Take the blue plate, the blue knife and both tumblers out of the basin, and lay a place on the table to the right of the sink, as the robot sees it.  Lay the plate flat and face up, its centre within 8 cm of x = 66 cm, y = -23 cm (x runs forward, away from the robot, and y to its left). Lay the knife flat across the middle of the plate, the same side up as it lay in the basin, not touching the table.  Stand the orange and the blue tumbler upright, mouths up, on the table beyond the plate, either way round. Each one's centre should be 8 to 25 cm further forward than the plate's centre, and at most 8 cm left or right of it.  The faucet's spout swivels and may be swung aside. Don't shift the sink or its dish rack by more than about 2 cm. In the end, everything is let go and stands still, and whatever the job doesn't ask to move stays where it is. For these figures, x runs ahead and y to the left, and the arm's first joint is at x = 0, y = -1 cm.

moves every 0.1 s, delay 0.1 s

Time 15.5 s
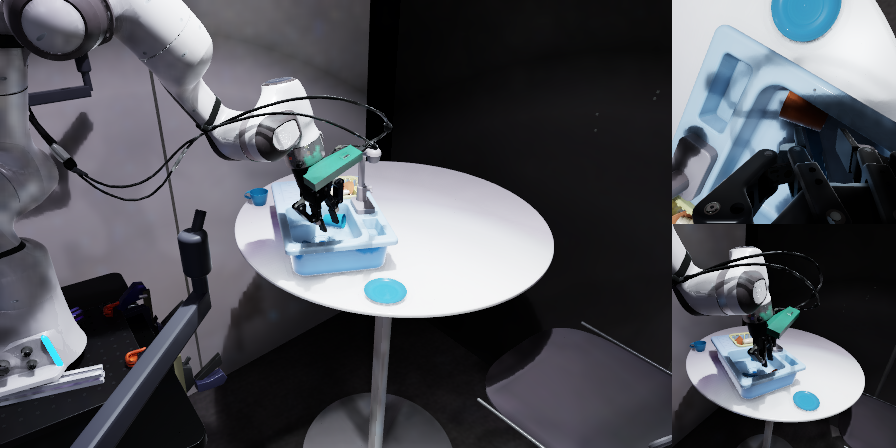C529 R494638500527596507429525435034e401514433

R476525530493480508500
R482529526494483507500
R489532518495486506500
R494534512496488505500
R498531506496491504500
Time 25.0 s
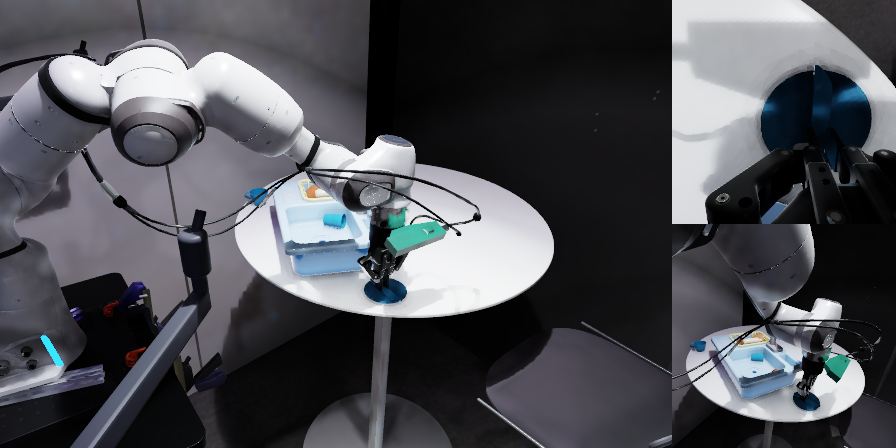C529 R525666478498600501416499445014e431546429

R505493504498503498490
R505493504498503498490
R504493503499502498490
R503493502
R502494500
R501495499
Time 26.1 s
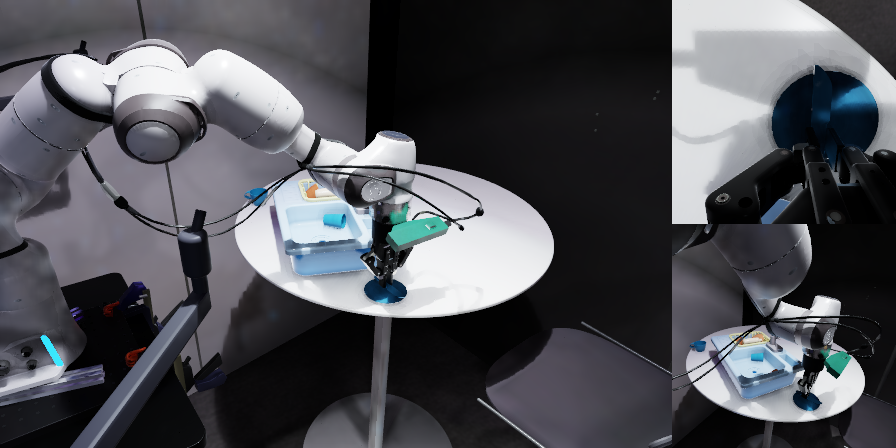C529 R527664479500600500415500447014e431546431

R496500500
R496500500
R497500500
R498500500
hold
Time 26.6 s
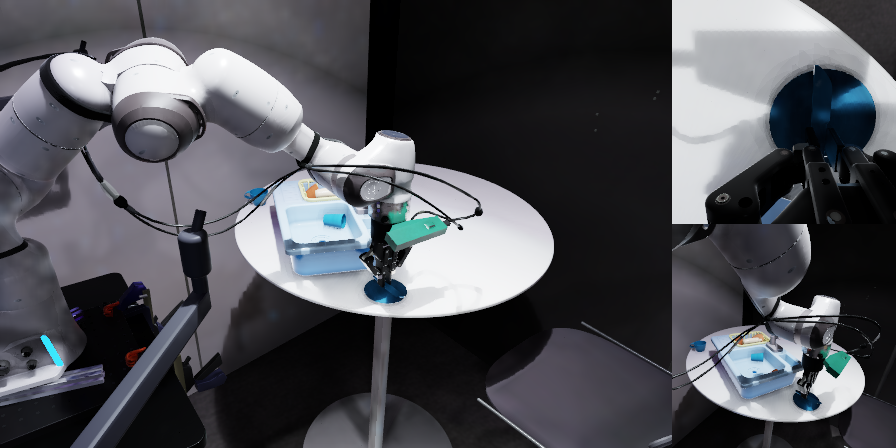C529 R526664479500600500415500447014e431546431

hold
hold
hold
R500503499
R499507499
R498506499500500500516
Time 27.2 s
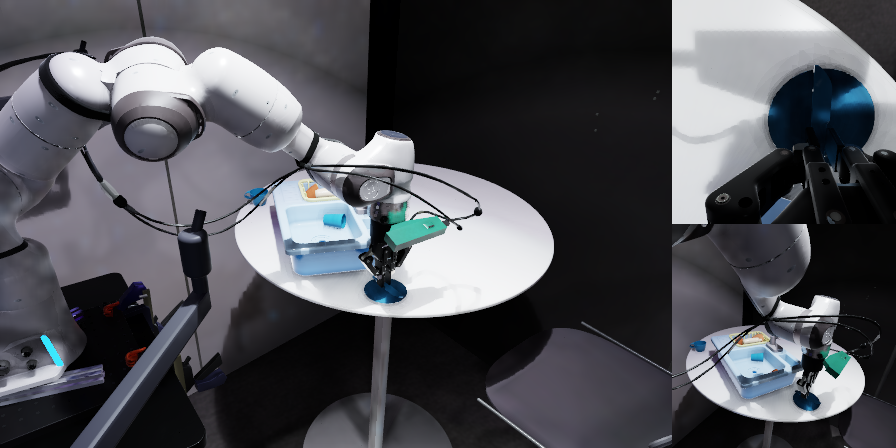C529 R526664479500600500415500447014e431545430

R499505500500500500516
R500503500500500500516
R501502501500500500508
hold
hold
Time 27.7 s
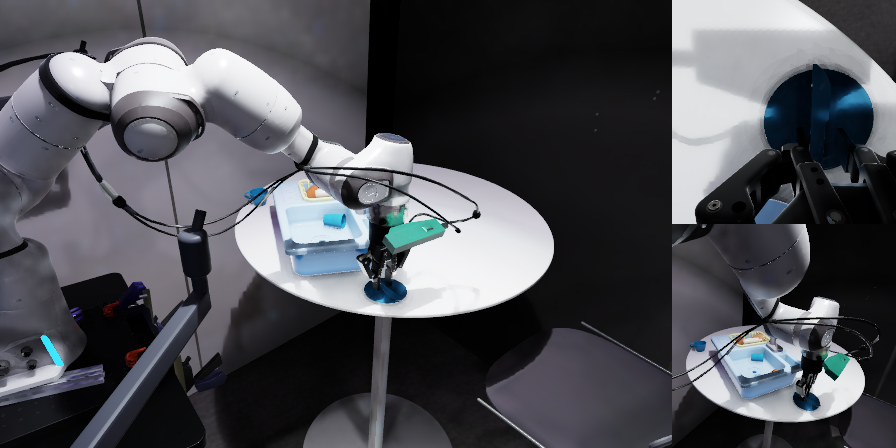C529 R525665479500600500415500447030e431545430

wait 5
R501495500
R501490500
R500480501500501500540
R498471502501501499540
R493463503501502498537
R486460503502503498529
R477460504502504497520
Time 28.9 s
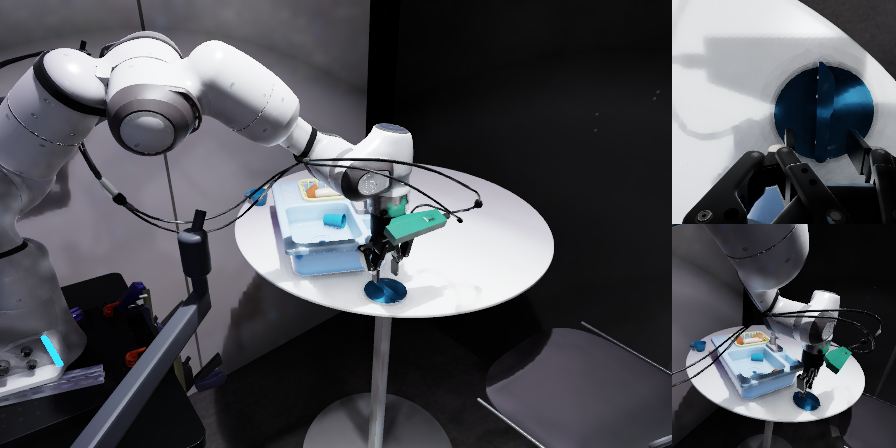C529 R527659480502600501415503448054e429542430

R472461505503505496511
R468464507503505495500
R465466508502506495500
R464470511501506494500
R463473514500507494500
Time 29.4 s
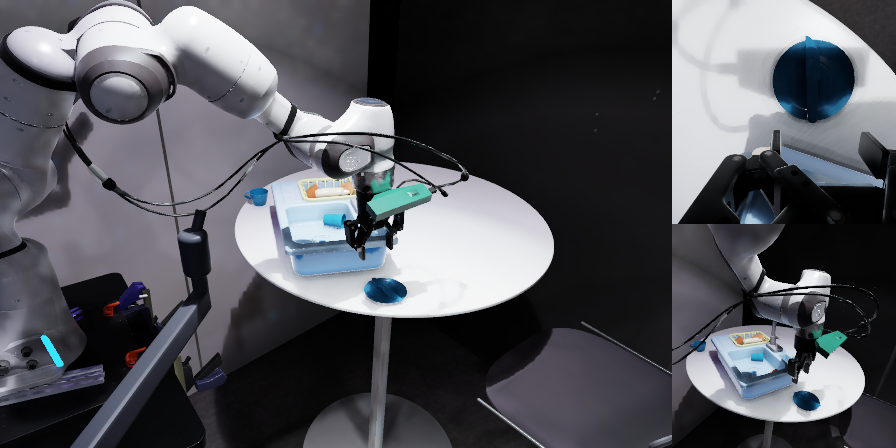C529 R521647485509600504412510453070e421531430

R463477517499507494500
R464480519498507494500
R465484522497507493500
R468487523496507492500
R472492520495506492500
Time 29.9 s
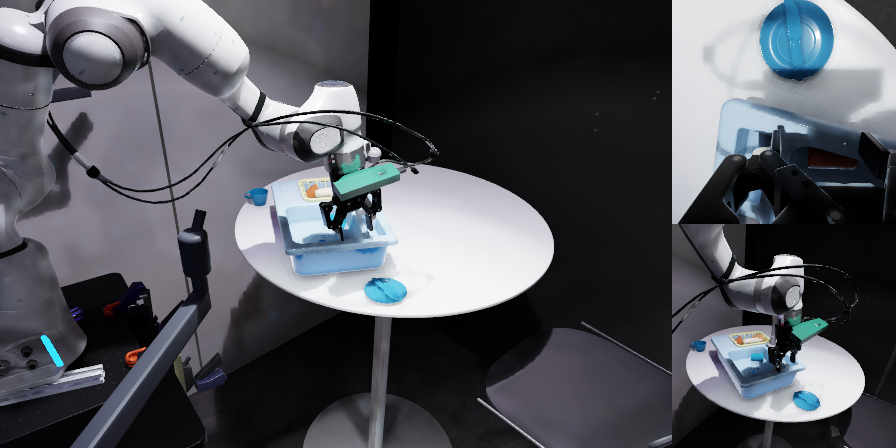C529 R509641494516599504409516461070e412522433

R476496517494506493500
R481500513495505493500
R486503510495505494500
R490507507496504494500
R493509505496503494500
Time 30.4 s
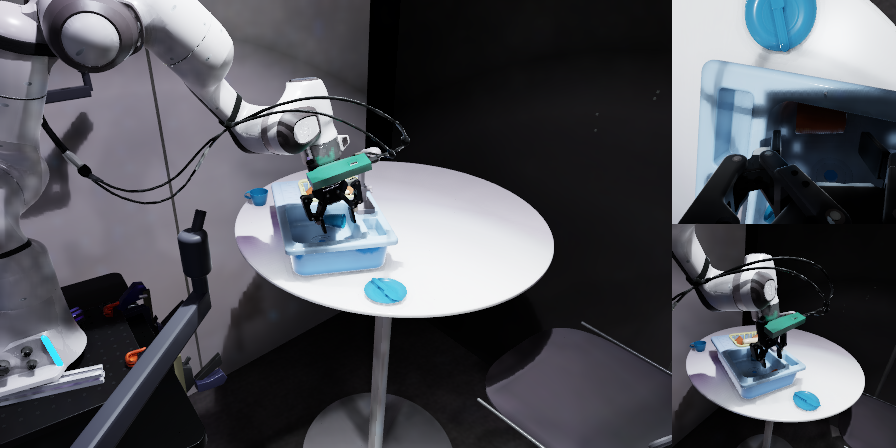C529 R500641503523597498408521466070e407519439

R497513502497502495500
R499516501498502496500
R503518500499501497500
R506519499
R506514500
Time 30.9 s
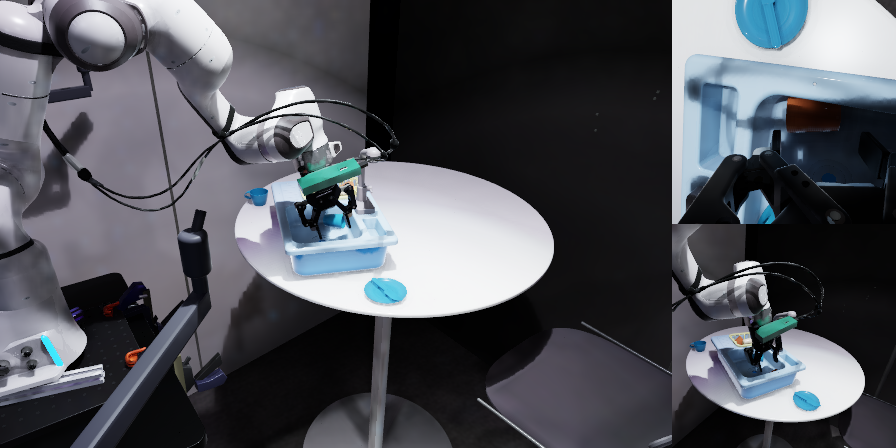C529 R498646504527596494408524469070e407520442

R506509500
R505504502
R505501502
R505500503
R504500502
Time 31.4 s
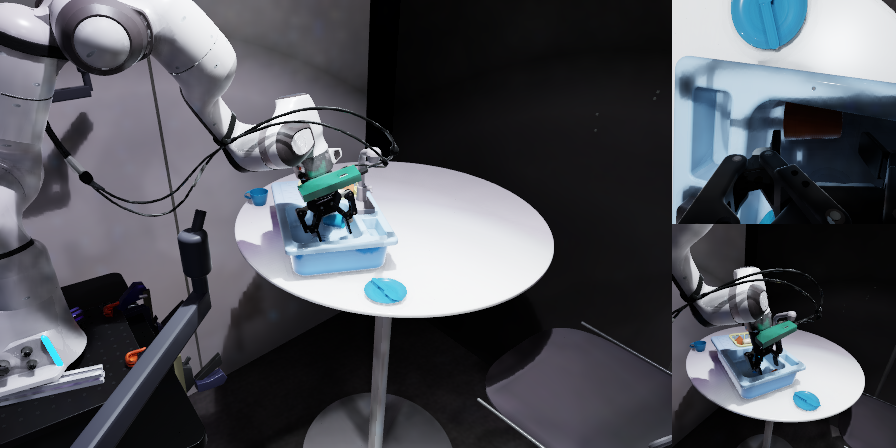C529 R499649503527596494408524468070e409521443

R504500502
R502501501
hold
hold
hold
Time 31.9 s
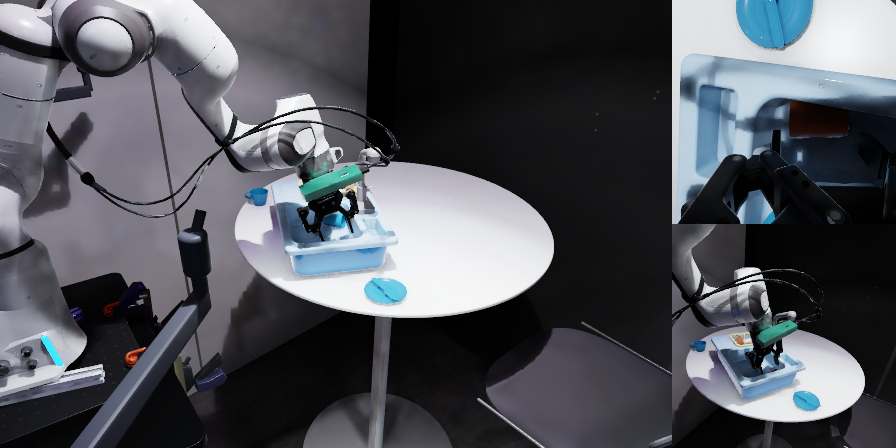C529 R500649504528596494408525468070e409522443

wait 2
R501503499
R502507499500499500500
R503512499
R503515499
R503516500
R503516500
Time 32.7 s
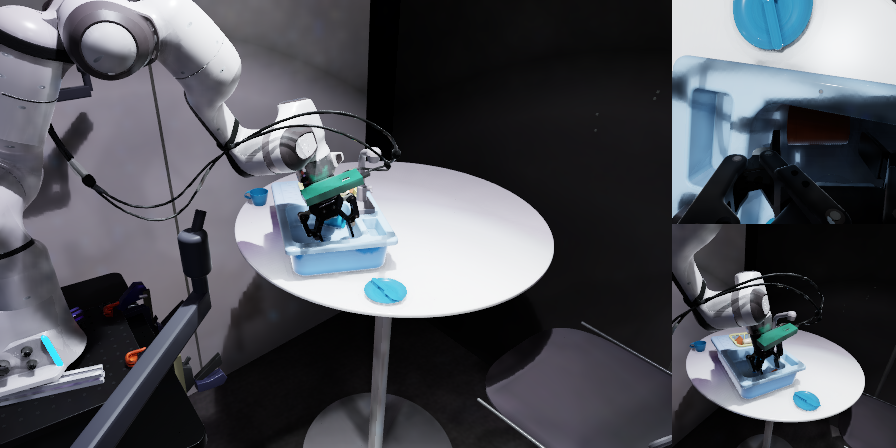C529 R500652503528596494409524468070e411523443

R503511501
R502506501
R502502502
R502500502
R501499502501500500460
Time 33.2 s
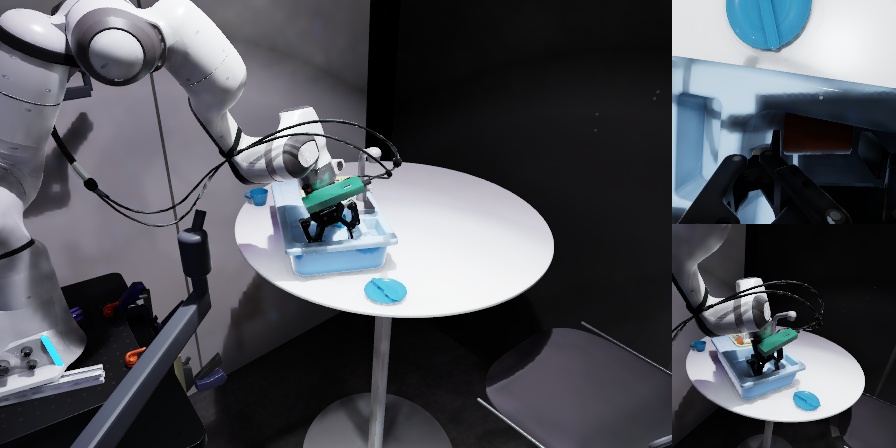C529 R501656503527596494409524467070e413525444

R501500502501500500460
R500500501501500500460
R500501501501500500460
R500501500500500500460
R499501500500500500460
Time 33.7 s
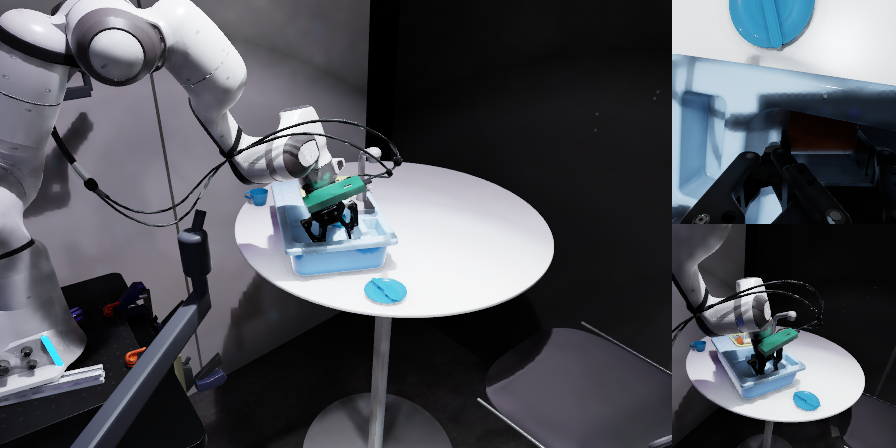C529 R501656503528596495409525468055e413525444

R499501500500500500460
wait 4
R496496500
R493491501
R486483505501505501490
R480474508501510501490
R474468513503522502490
R469465515504531504490
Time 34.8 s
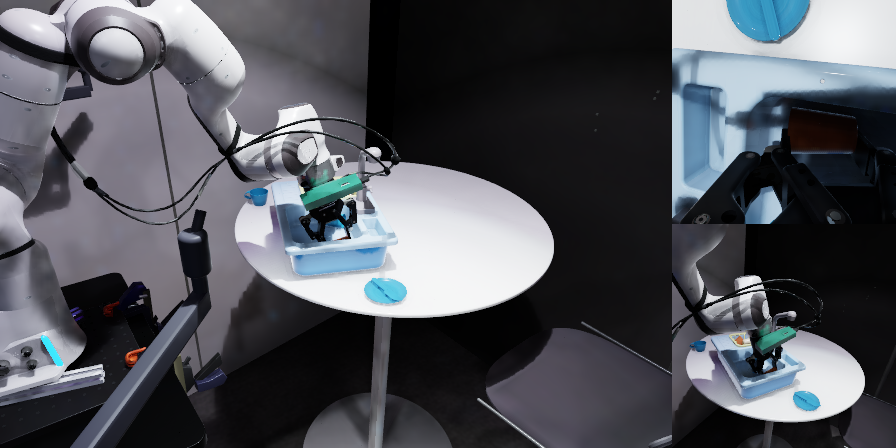C529 R500654506528596495407526474055e412524445

R467469519505544506490
R467474523506554507490
R471482525507558507490
R475490526508559507490
R481500521507551506490
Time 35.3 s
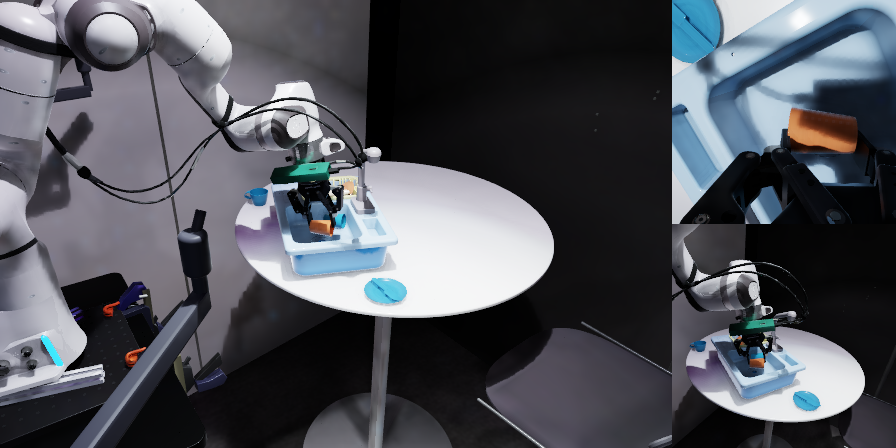C529 R489647516518598491408519534055e406522449

R486509517505543506490
R491518512503531505490
R493524508502522505490
R496523505501513504490
R497519504501507504490
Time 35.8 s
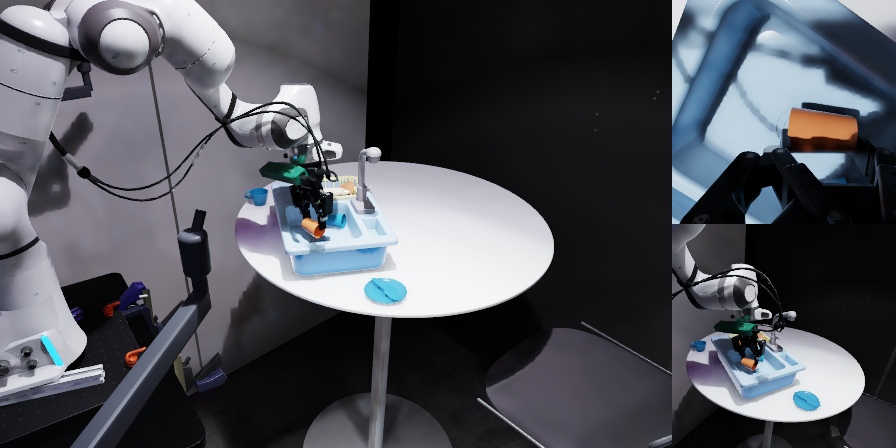C529 R485652521510599491432513572055e407524454

R499510504501504503490
R500502504501502502490
R498501503
R498501502
R497501502501501502514
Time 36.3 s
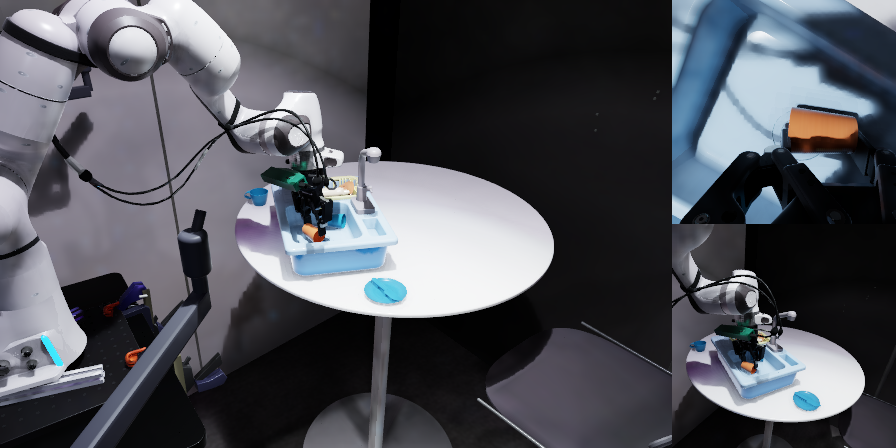C529 R485655522509599491435512575055e409526455

R497501502501501502514
R497501502501500502514
R498501502500500502508
hold
R501497500
